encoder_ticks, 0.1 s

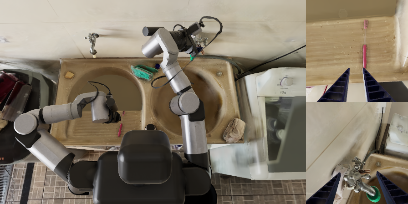R joints -113 -23 59 -26 -26 99 -3, 612 -274 339, 44 -76 -48, -89 -43 -14, 78. L joints -82 74 -62 -131 96 89 13, 267 173 101, 3 1 -100, -4 -100 -1, 30. Camera 57 -43 1128, 30 -1 -95, -1 -100 1
763,1791,2716,1751,1753,3170,2012,78,1112,2885,1339,556,3136,3056,2197,30

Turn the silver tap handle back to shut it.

759,1796,2715,1762,1752,3163,2008,80,1112,2885,1339,556,3136,3056,2197,30
